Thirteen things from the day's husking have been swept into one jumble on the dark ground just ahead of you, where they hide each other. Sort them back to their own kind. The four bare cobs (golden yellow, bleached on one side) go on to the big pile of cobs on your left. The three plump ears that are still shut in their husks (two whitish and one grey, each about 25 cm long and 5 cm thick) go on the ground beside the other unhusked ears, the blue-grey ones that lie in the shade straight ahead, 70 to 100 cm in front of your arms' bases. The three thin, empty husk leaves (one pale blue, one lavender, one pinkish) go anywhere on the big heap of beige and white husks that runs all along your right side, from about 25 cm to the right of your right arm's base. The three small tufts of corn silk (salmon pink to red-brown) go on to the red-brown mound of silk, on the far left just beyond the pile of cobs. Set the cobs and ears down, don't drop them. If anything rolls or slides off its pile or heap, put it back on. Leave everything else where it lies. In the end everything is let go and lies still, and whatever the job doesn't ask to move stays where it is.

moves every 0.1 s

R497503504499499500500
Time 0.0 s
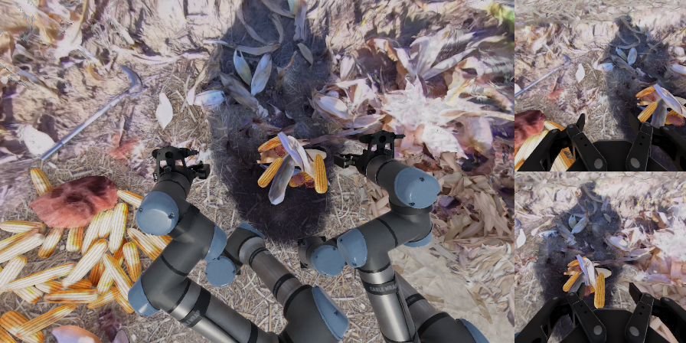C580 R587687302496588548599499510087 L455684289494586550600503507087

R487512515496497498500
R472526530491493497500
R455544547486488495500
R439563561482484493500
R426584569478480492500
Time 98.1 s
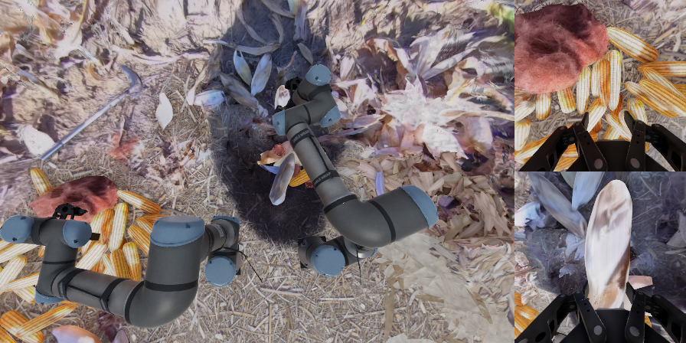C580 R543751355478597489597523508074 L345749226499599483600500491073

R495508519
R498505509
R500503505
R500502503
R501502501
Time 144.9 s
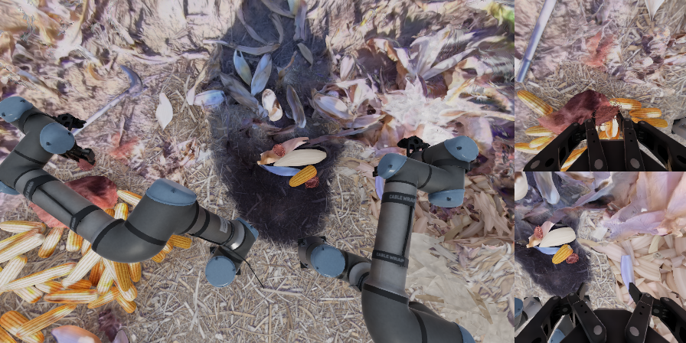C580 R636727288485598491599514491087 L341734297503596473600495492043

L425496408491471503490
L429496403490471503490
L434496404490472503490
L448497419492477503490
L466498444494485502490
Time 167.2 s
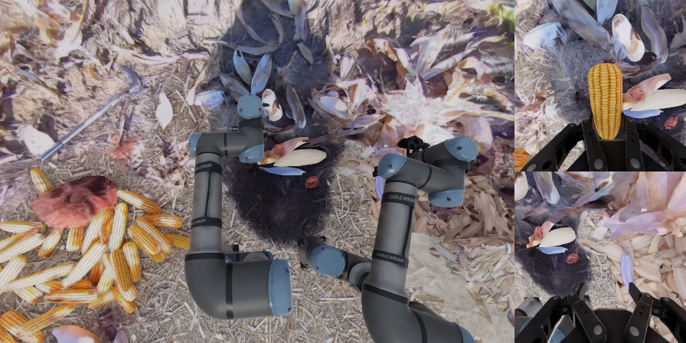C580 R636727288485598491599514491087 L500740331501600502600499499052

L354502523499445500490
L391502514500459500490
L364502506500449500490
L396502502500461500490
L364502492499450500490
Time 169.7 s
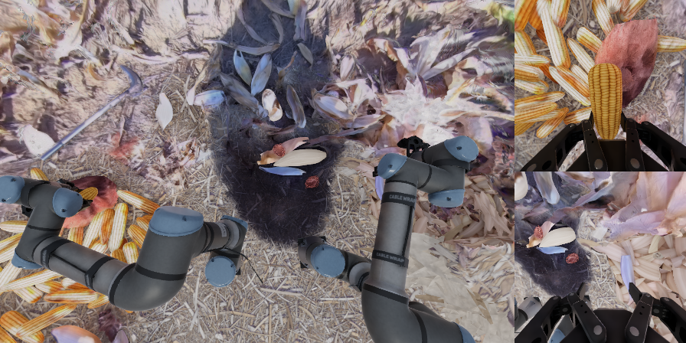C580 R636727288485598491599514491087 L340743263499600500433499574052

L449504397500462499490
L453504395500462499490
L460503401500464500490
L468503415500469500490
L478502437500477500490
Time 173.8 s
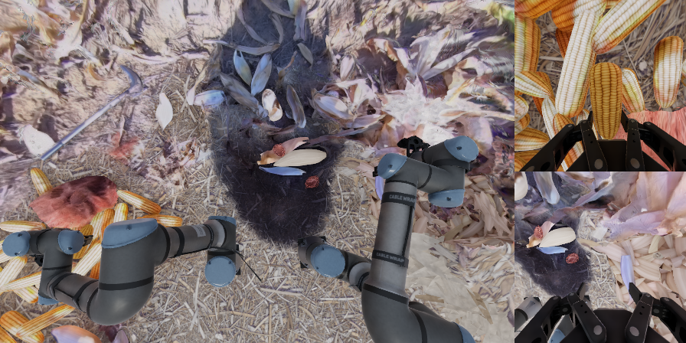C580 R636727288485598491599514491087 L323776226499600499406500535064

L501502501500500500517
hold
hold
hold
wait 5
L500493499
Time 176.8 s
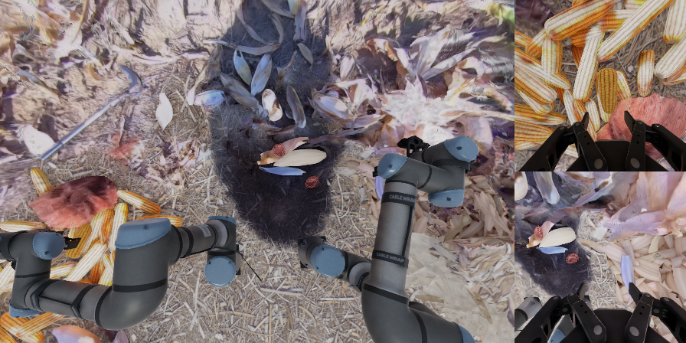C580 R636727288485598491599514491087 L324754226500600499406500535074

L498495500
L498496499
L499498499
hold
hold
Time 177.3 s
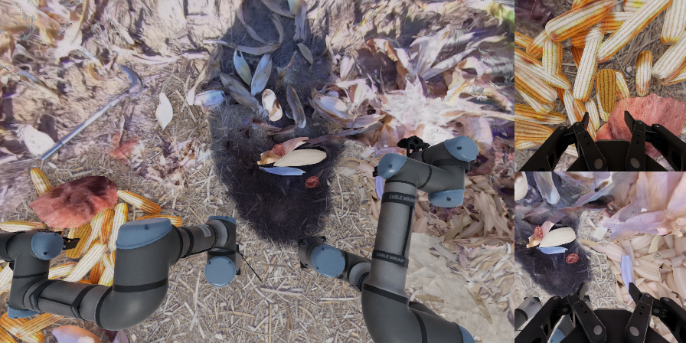C580 R636727288485598491599514491087 L324753226499600499406500535074

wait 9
L501500504500501499500
L504499514500505499500
L509499530500510499500
L516497551500517500500
L525496572500524500500
L537494592500531500500
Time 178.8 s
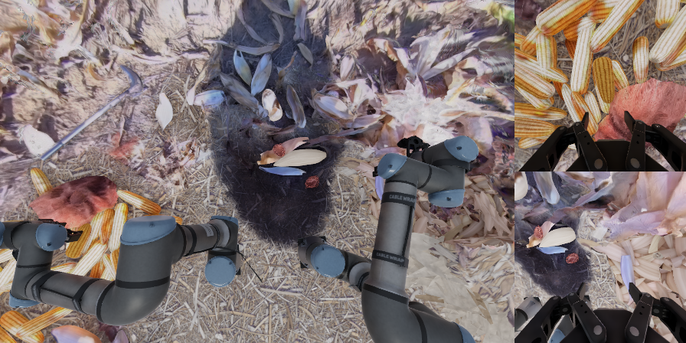C580 R636727288485598491599514491087 L327753236500600499412500547074

L550493610500538500500
L565492624500544500500
L555494599500536500500
L568493606500540500500
L584493613500545500500
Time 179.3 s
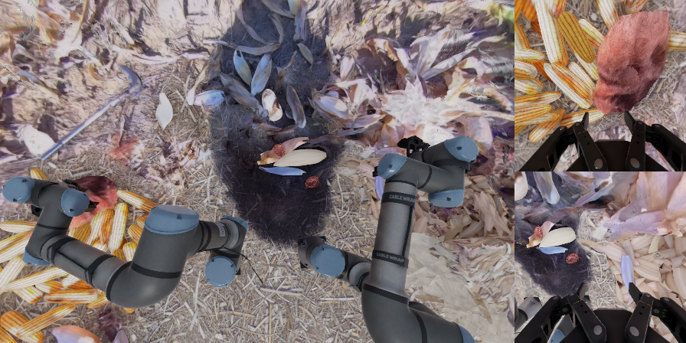C580 R636727288485598491599514491087 L343751269500600499437500577074

L571494591500537500500
L591493602500544500500
L570495574500532500500
L593494586500541500500
L618493594500549500500
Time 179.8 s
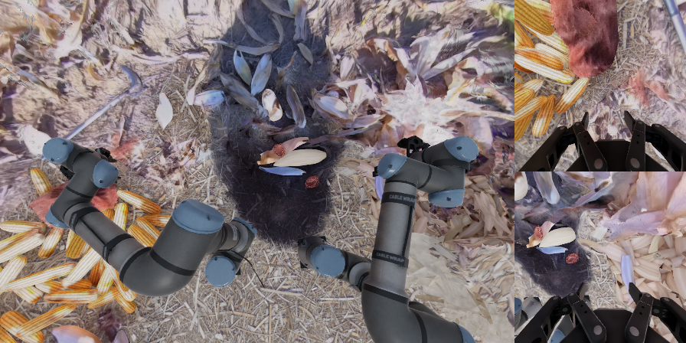C580 R636727288485598491599514491087 L368749297500600499473500596074

L600494577500541500500
L625493582500549500500
L595494558500537500500
L622493562500545500500
L594495544500535500500
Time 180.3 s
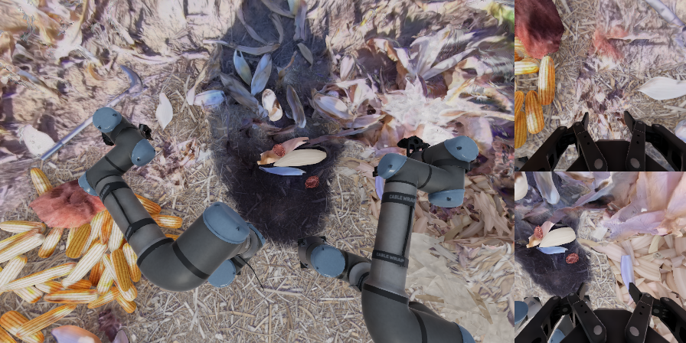C580 R636727288485598491599514491087 L400747320499600500519500598074

L625494548500544500500
L597495534500534500500
L628494536500545500500
L599495525500534500500
L630494523500545500500
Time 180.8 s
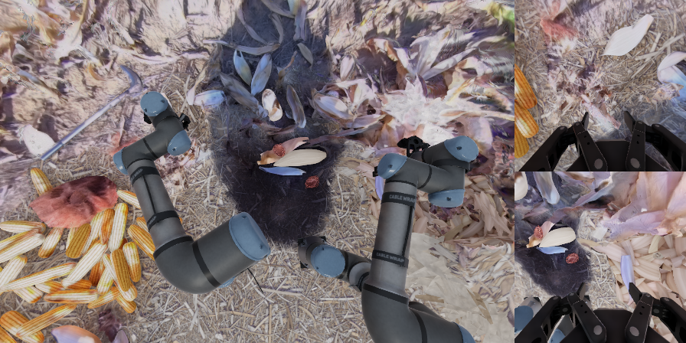C580 R636727288485598491599514491087 L434746332499600500556500583074

L601495515500534500500
L630494510500544500500
L600495505500534500500
L627495497500544500500
L648494485500552500500
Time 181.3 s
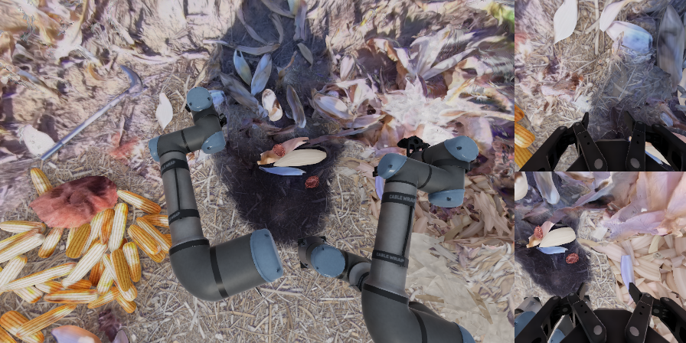C580 R636727288485598491599514491087 L468745335499600500585500553074

L623495485500543500500
L638495473500549500500
L600496477500536500500
L614495465500542500500
L624495452500547500500
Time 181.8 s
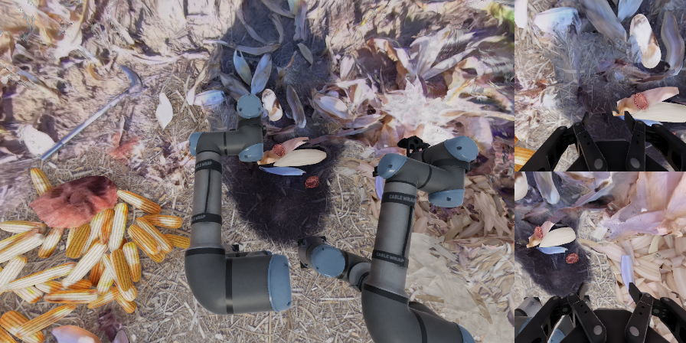C580 R636727288485598491599514491087 L506743329499600500600501509074

L601496459500539500500
L608495447500543500500
L608495439499545500500
L610495429499548500500
L586496441500538500500
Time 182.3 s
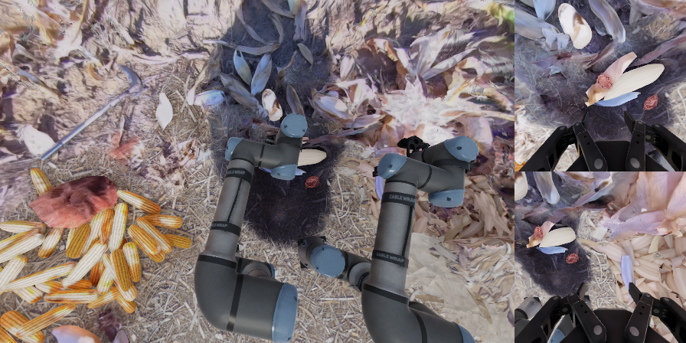C580 R636727288485598491599514491087 L539742313500600500593500464074

L580497438500537500500
L572497438500534499500
L567497438500533500500
L560497441500531500500
L548497449500526500500
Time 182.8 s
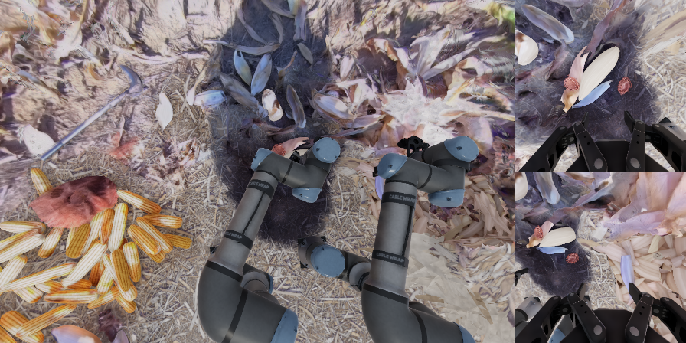C580 R636727288485598491599514491087 L561741295500600500575500433074

L535498461500519500500
L522498474500513500500
L512499485500507500500
L506499492500504500500
L503499496
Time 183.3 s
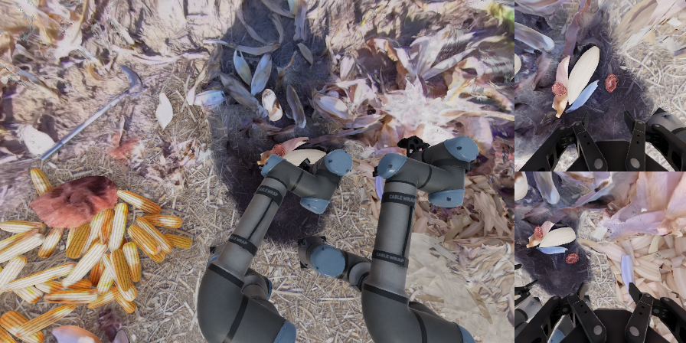C580 R636727288485598491599514491087 L568741287500600500565500424074

L501499498
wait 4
L505509501501500502500
L517531503505500506500
L533559504510500511500
L547583501515500514500
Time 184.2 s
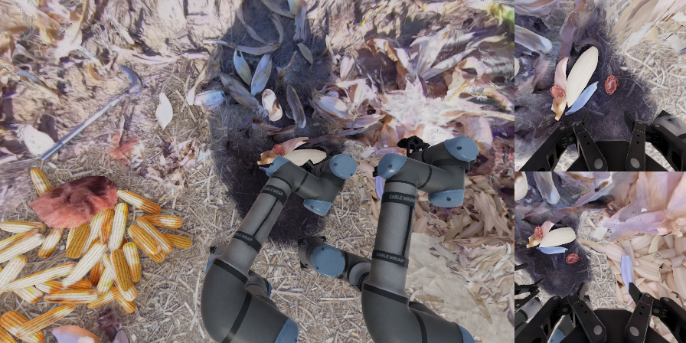C580 R636727288485598491599514491087 L571747287496600504564506423074

L553592496518500515500
L548582493517500512500
L534559493513499509500
L521537495509499505500
L511520497505499503500
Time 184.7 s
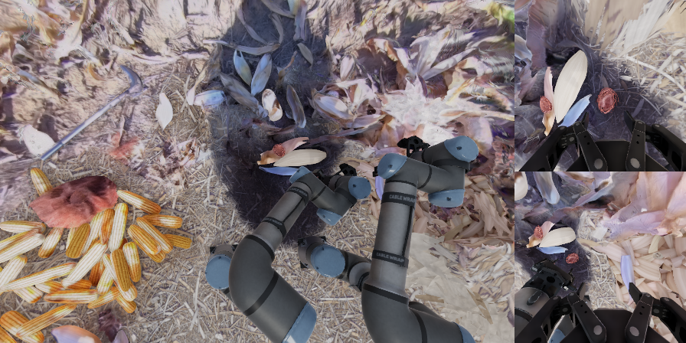C580 R636727288485598491599514491087 L584768286484597518562524426074

L505510499
L502505500
L501503500
hold
hold
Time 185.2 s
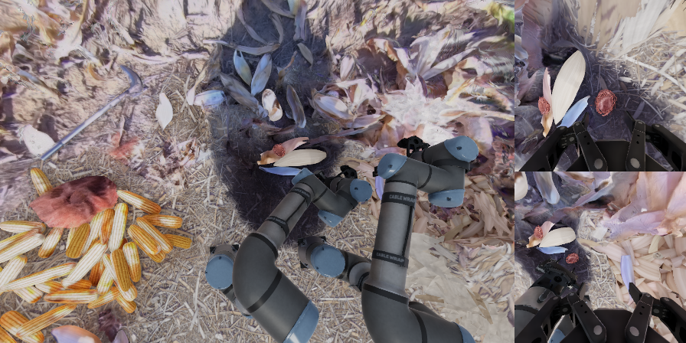C580 R636727288485598491599514491087 L585770286483597520563526427074

hold
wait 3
L499505501501504500491
L499511502502507500491
L498517504503510500491
L498519504504511501490
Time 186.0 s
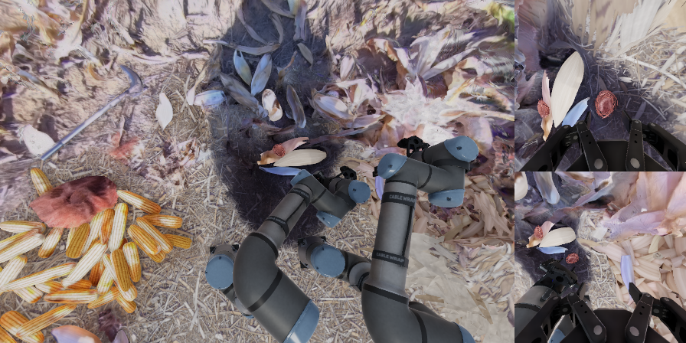C580 R636727288485598491599514491087 L585772286484596522559527424065

L497521505503509501500
L497521505502506501500
L497522505501504500500
L496523505
L496524506
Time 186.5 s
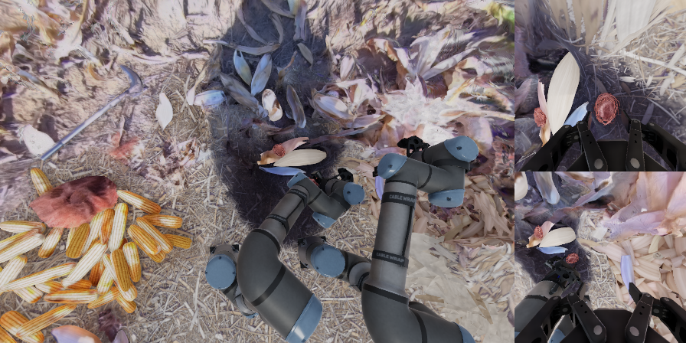C580 R636727288485598491599514491087 L584778288485596525554529421064

L496525506
L497519505
L497515504
L498511502
L498508502
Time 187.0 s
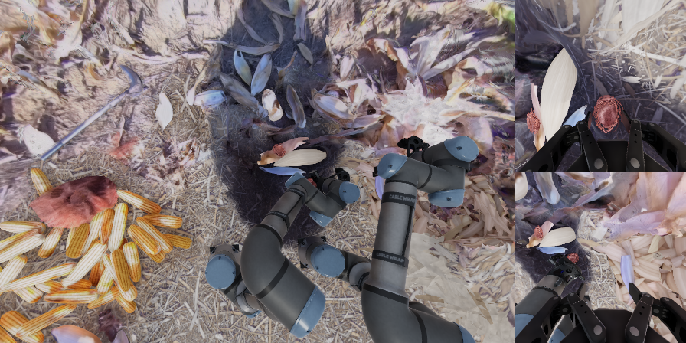C580 R636727288485598491599514491087 L583783289485596525554529421064

L499507501
L499507501
L499507501
L499507501
L499507502
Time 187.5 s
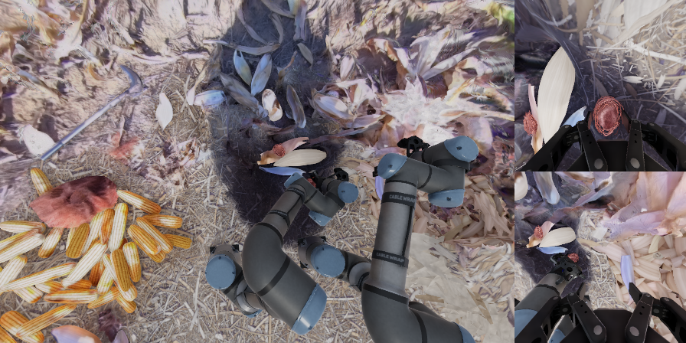C580 R636727288485598491599514491087 L583785289485596525554529421064

L499505501
L499503501
L500501500
hold
L500499499
L500498499
L500497499500500500491
L501496499500500500491
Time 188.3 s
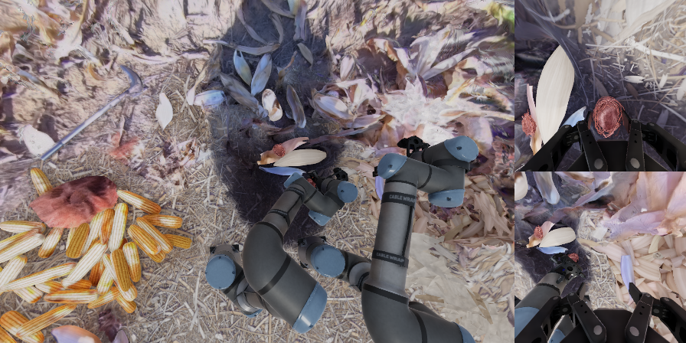C580 R636727288485598491599514491087 L582786290485596525554529421064

L501495499500500500479
L501496499500500500479
L501496499501500500460
L501497500501500500460
L501498500501500500460
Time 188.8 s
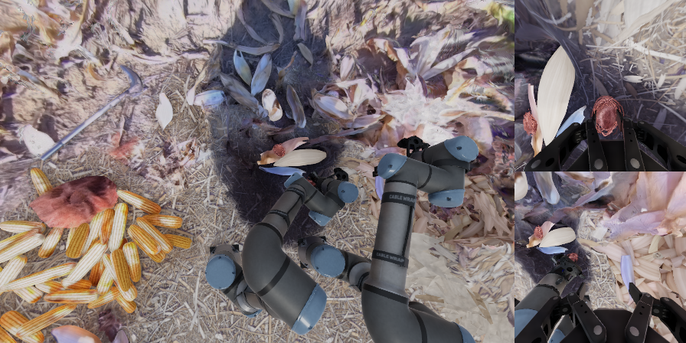C580 R636727288485598491599514491087 L582785289485596525554529421039

L501498500500500500460
L501499500500500500463
L501499500500500500463
L501499500500500500463
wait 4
L498494500
L497488500
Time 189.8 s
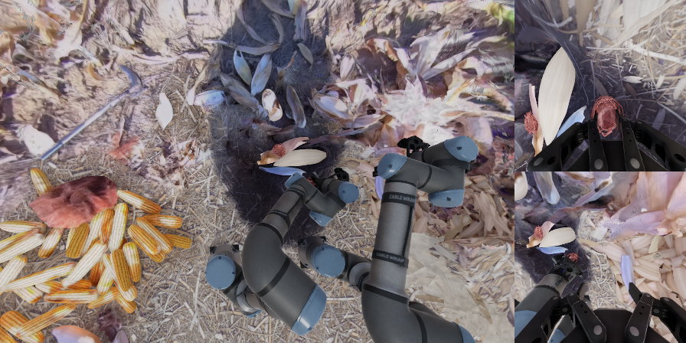C580 R636727288485598491599514491087 L583784289485596525554529421036

L496483500
L496479500
L495477500
L495476500
L495476500
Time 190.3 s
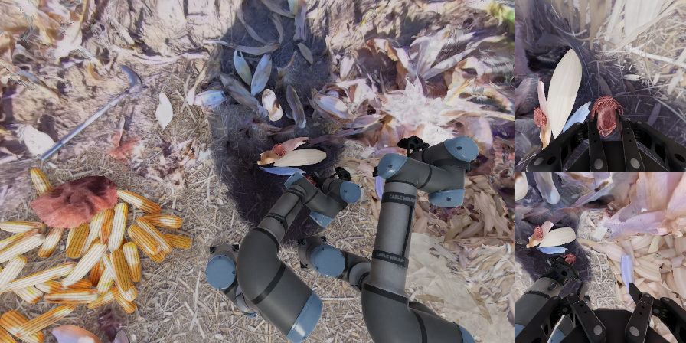C580 R636727288485598491599514491087 L582778289485596525554529421036

L496480500
L494481501
L492481502
L490480503
L488480503
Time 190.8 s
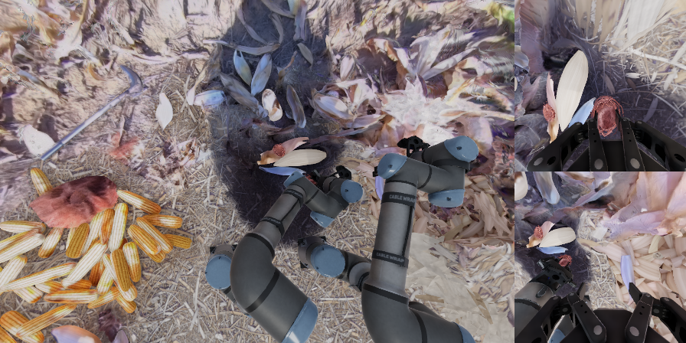C580 R636727288485598491599514491087 L580772289485596525554529421036

L488479503
L488479503
L487479503
L490483502
L490483502
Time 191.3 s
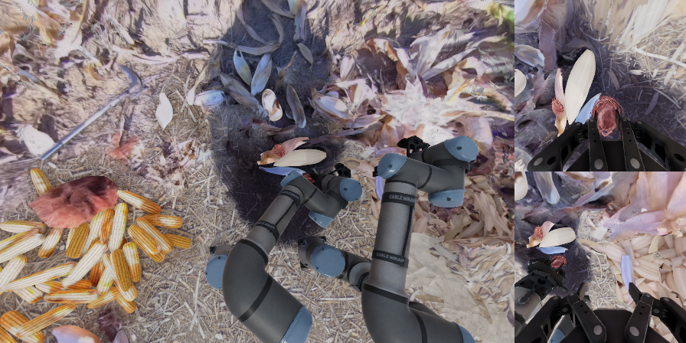C580 R636727288485598491599514491087 L576766290485596525554529421036

L490483502
L489481503
L488480503
L487479503
L487479503
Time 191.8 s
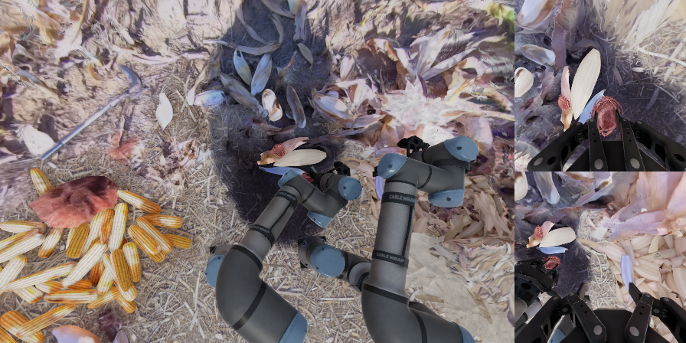C580 R636727288485598491599514491087 L573760291485596525554529421036

L487479503
L490483502
L490483502
L490482502
L489481503
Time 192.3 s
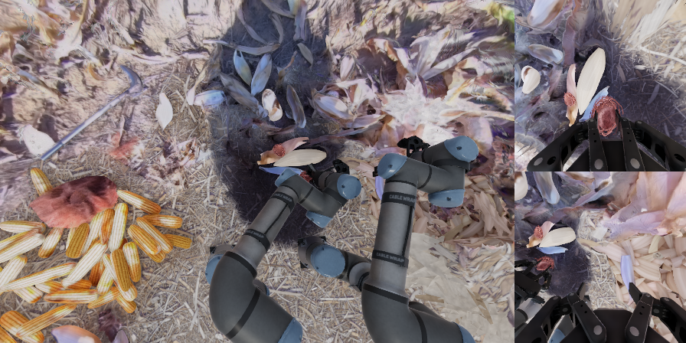C580 R636727288485598491599514491087 L570755291485596525554529421036

L488480503
L488479503
L488479503
L488479503
L490483503
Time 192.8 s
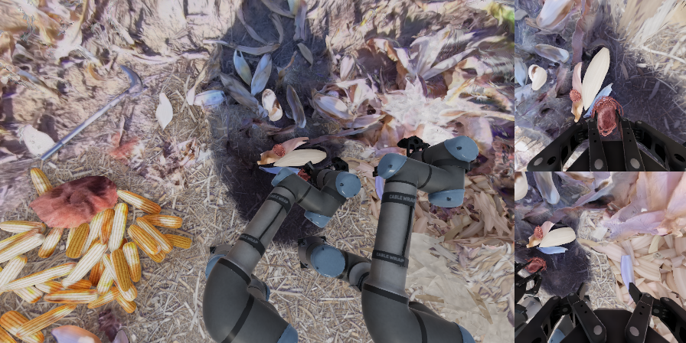C580 R636727288485598491599514491087 L566748292485596525554529421036

L493488502
L495493501
L497497501
L498499500
L499500500
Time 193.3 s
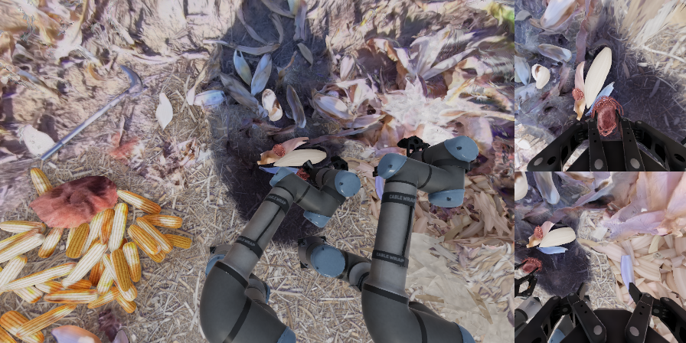C580 R636727288485598491599514491087 L565746293485596525554529421036

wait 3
L498500503
L493500511499498500490
L484499523499495500490
L473498539498492500490
L459497555498489500490
L443496570497486500490
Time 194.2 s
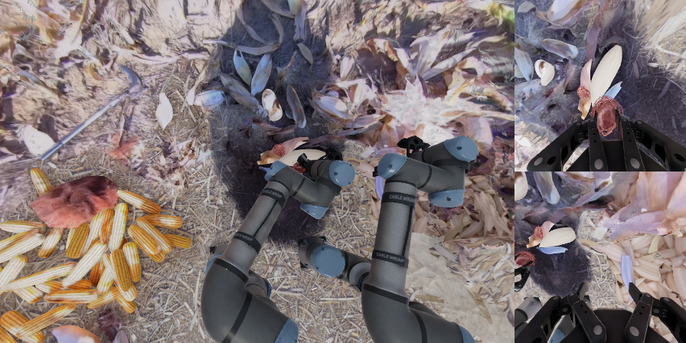C580 R636727288485598491599514491087 L559745301484596523558528424036

L426495583496484499490
L407494592496481499490
L423495573497485499490
L406495577496483499490
L387496579496481498490
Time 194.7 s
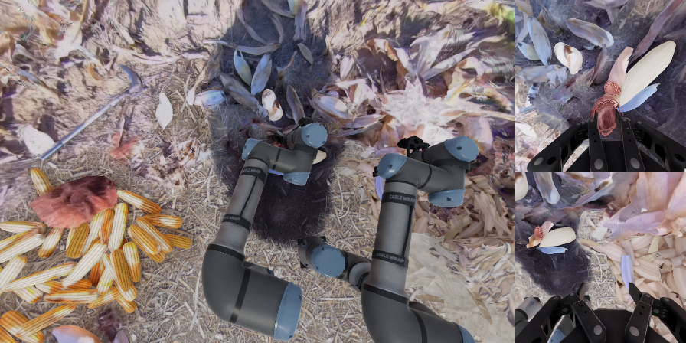C580 R636727288485598491599514491087 L535744325481597516571525434036

L406497563497484498490
L382497567496481497490
L410498547497486498490
L382497551497482497490
L352497551497479497490
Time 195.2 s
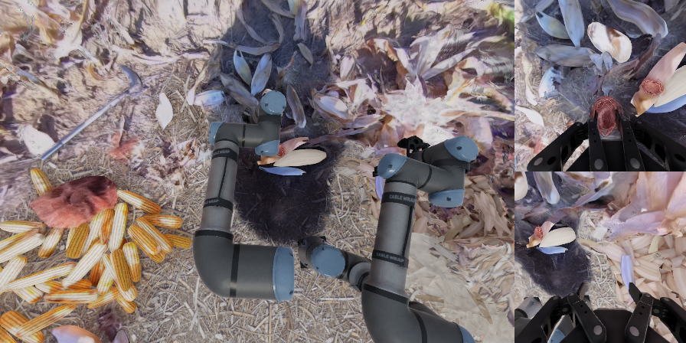C580 R636727288485598491599514491087 L503743343481598509582521447036

L375497540497482497490
L345498537497479497490
L383499524498485497490
L353499518498481497490
L387499510498486497490
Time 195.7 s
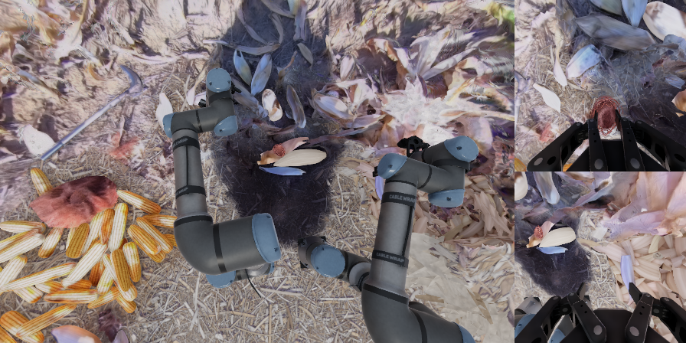C580 R636727288485598491599514491087 L462742353483599503592517463036

L352499502498481496490
L386500498499486497490
L351500487499481496490
L385500487499486497490
L352501472499482496490
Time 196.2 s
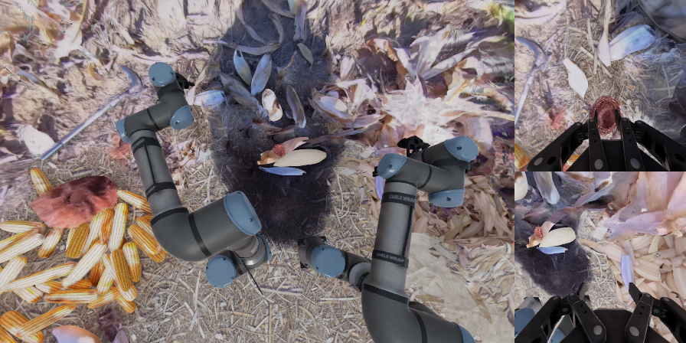C580 R636727288485598491599514491087 L422742352487599499597513479036

L386501475499486497490
L355501457500482496490
L389501464500486497490
L361501443500482496490
L394501454500486497490
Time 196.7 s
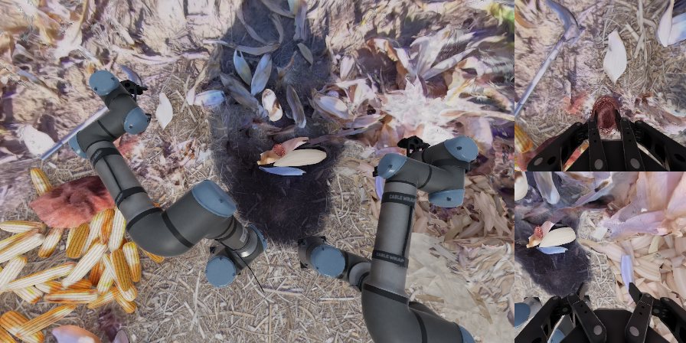C580 R636727288485598491599514491087 L384742341491600497599509496036

L370502432501483497490
L401502445501487498490
L380503422501484497490
L410503438501487498490
L392503416501484497490
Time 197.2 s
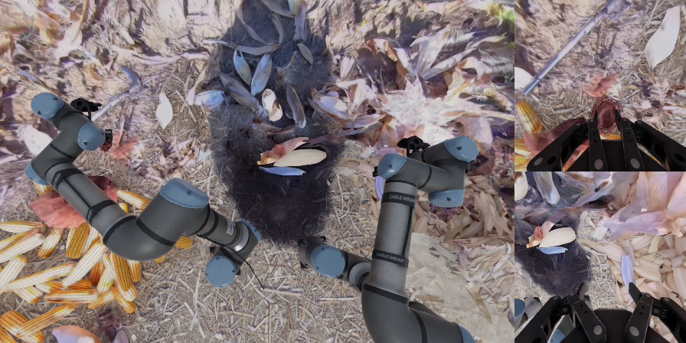C580 R636727288485598491599514491087 L350742321494600497599506511036

L419503434501488498490
L405503413502486497490
L399504396502484497490
L418503414502487498490
L416503402502486498490
